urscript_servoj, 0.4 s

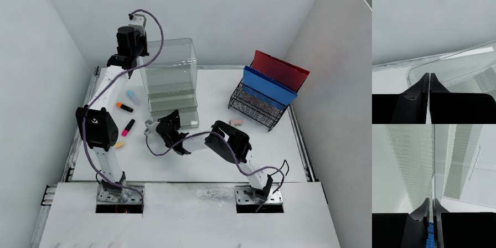R joints 59 127 71 34 52 -72, 367 71 106, 96 15 -25, 25 4 97, 4. L joints -6 110 109 -13 0 0, 579 201 339, 95 -17 -26, -18 -98 0, 0. Camera -166 17 965, 48 0 -88, 0 -100 0
servoj([1.0302, 2.2213, 1.2376, 0.5920, 0.9046, -1.2492]) # right
rq_move(245) # right
servoj([-0.0967, 1.9286, 1.8987, -0.2227, 0.0032, 0.0054]) # left
rq_move(255) # left

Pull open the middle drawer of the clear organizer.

servoj([1.1238, 2.1374, 1.1154, 0.5647, 0.9969, -1.1654]) # right
rq_move(255) # right
servoj([-0.0975, 1.9370, 1.8921, -0.2436, 0.0016, 0.0073]) # left
